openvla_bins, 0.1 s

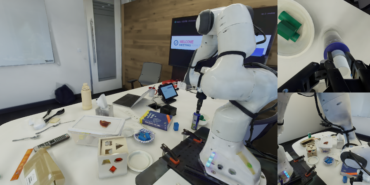R 462 147 1093, -4 94 35, -45 29 -84, 27. Camera 659, 3 -94 -34

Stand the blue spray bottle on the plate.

127 118 123 128 128 128 0
